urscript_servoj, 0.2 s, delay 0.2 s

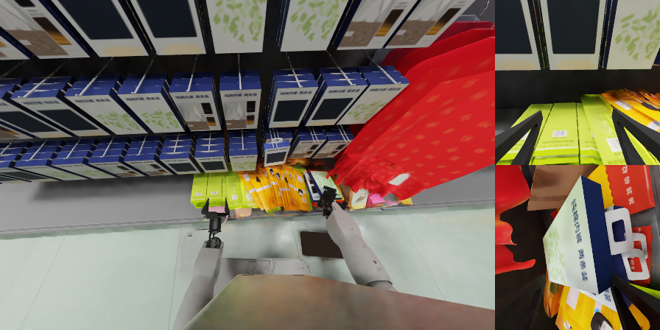R joints 7 -20 6 73 -118 20 -14, 529 -415 129, 69 -31 -65, -62 20 -75, 85. L joints -23 4 -4 -81 2 -41 -5, 443 223 247, 99 1 14, 1 -100 0, 89. Torso joints -585. Base. Camera 160 60 1038, 54 0 -84, 0 -100 0
servoj([0.1191, -0.3418, 0.1127, 1.2662, -2.0554, 0.3541, -0.2519]) # right
rq_move(13) # right
servoj([-0.4060, 0.0731, -0.0691, -1.4132, 0.0391, -0.7103, -0.0843]) # left
rq_move(2) # left
set_torso([-0.585])
set_base([0.000, 0.000, 0.0000])

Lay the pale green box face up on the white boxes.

servoj([0.1497, -0.3712, 0.1166, 1.3940, -2.0655, 0.3841, -0.4568]) # right
rq_move(12) # right
